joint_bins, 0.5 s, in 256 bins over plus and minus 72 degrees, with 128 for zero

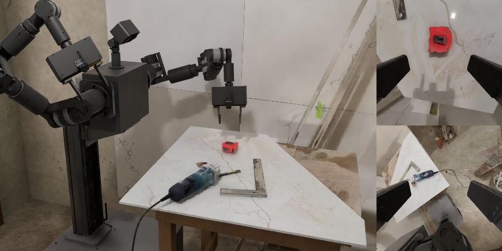R joints 109 47 125 88 136 -102 -118, 178 -477 422, 53 0 -85, -52 -79 -33, 86. L joints -18 82 152 63 87 112 19, 482 165 138, 11 -19 -98, -98 -17 -8, 86. Camera 946 -1679 806, -32 88 -34, 94 34 0

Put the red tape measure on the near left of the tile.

128 128 128 128 128 128 128 255 132 140 127 105 133 128 149 255
